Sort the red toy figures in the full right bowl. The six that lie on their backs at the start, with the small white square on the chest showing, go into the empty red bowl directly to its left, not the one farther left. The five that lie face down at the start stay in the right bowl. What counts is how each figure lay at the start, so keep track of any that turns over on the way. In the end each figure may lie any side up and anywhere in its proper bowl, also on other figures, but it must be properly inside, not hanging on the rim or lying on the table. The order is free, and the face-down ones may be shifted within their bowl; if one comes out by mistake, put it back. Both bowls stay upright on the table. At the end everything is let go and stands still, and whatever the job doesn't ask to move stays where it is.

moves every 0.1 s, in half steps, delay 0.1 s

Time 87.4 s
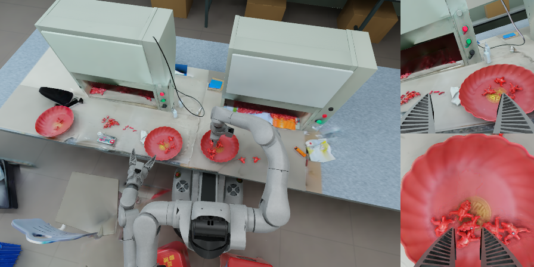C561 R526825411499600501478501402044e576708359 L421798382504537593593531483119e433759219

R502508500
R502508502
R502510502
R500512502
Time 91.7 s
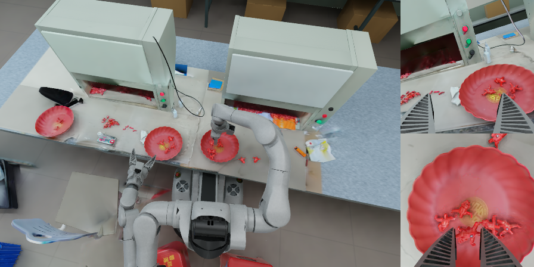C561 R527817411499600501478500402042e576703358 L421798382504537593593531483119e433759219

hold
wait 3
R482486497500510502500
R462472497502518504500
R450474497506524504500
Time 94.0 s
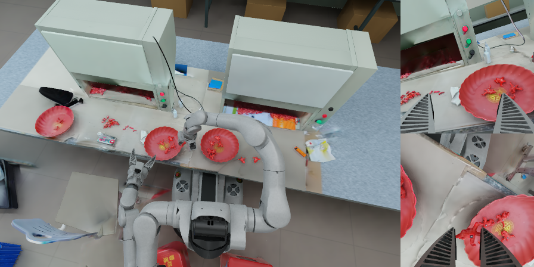C561 R474806402480596521405486473042e563699357 L421798382504537593593531483119e433759219

R447510485499536512500
R445512488497536514500
R439512486497534514500
R439516486497534512500
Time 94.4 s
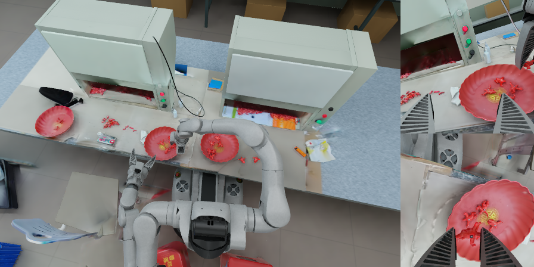C561 R461807400475594525403475498042e559703358 L421798382504537593593531483119e433759219

R439520484497532512500e466550502
R439526486497530512500e466562502
R441534488495528512500
R443540492497524510500
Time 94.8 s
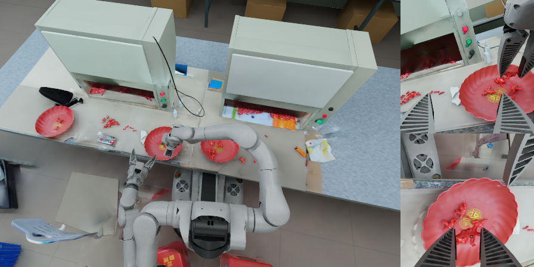C561 R450809399473592529407467516042e553710358 L421798382504537593593531483119e433759219

R441544494497520508500
R450548497498510504500e457570487
R462544499e467568486
R476544496
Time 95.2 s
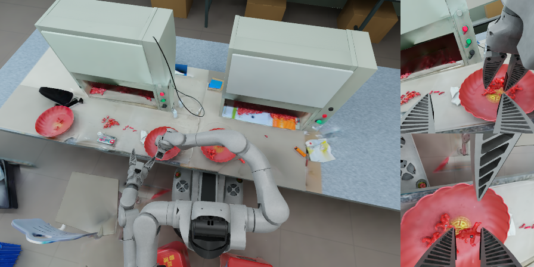C561 R439816399471590532411462526042e545721356 L421798382504537593593531483119e433759219

R485528493
R492526499
R498528504
R496526502e495540492
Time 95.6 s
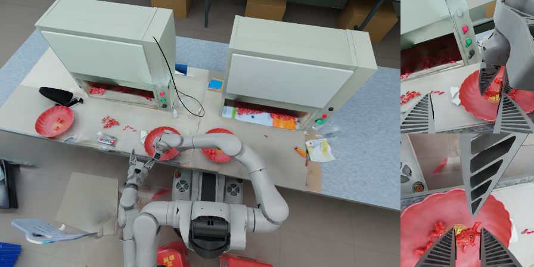C561 R436821399471591531411463527042e541727354 L421798382504537593593531483119e433759219

R494522500e497542492
R500524496
R500520500
R498516500
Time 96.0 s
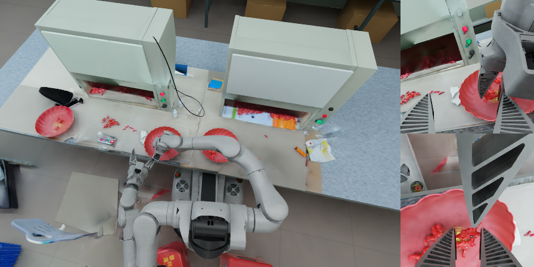C561 R435824400471591531411463527042e540733352 L421798382504537593593531483119e433759219

R498516500
R500518500e497530492
R502512500e502530494
R506514494496500500514
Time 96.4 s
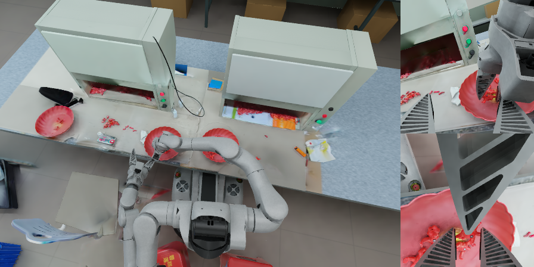C561 R433825401471590532411462526042e538735351 L421798382504537593593531483119e433759219

R506508498498500500514
R504506500500500500510
R502504498
R502504500
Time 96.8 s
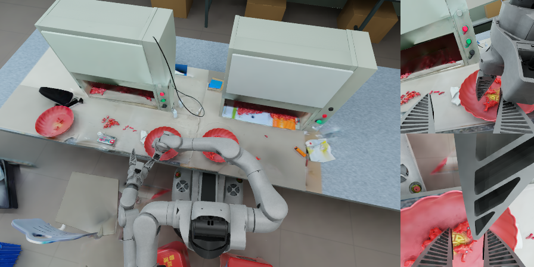C561 R434826400471591531411462526055e539737351 L421798382504537593593531483119e433759219

hold
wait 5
R510482493
R517466489
R533450490498502498500
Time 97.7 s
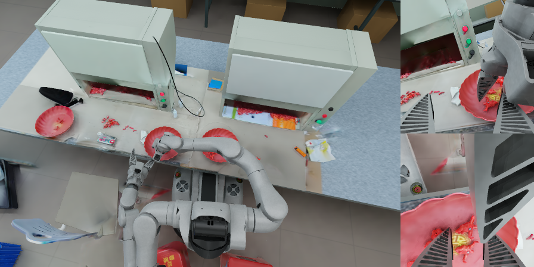C561 R435824399470591530411462526055e542736353 L421798382504537593593531483119e433759219

R545448491496502498500
R556454494494504498500e554478522
R564462496490504499500e557482520
R570472497488506497495
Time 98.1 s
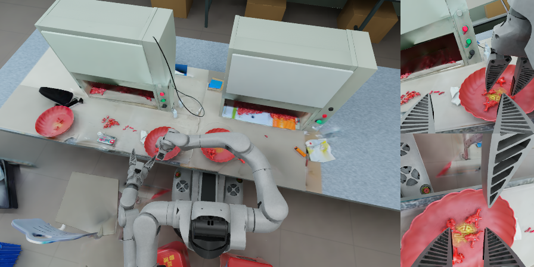C561 R443816396472592527411464529055e550731356 L421798382504537593593531483119e433759219

R572476499488506497495
R570480499488504497492
R570484499488504497495
R570486501486506497493
